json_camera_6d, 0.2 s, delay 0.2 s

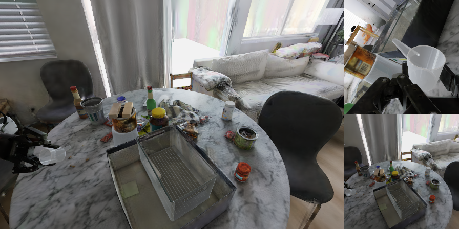R -365 124 476, 97 22 9, -22 98 -3, 45. Camera 504, 1 -82 -58
{"arm": {"position": [-0.365, 0.124, 0.476], "rotation": [0.095, -0.014, -0.995, -0.216, 0.976, -0.034], "gripper": 0.045}}

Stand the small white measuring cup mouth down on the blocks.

{"arm": {"position": [-0.339, 0.069, 0.453], "rotation": [-0.004, 0.353, -0.936, -0.078, 0.933, 0.352], "gripper": 0.006}}
